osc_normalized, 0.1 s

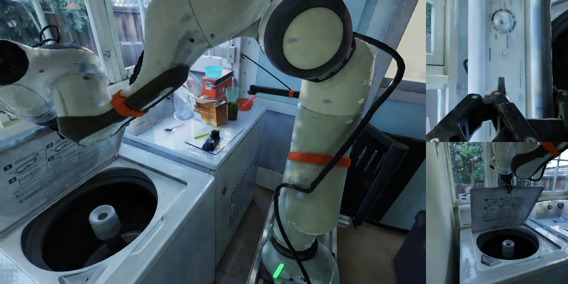R 673 124 344, 63 -42 -65, -70 6 -72, 45. Camera 43 437 647, 35 -76 -55, -91 -42 0

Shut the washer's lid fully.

[-0.067, 0.004, -0.046, -0.004, -0.022, 0.002, -0.02]
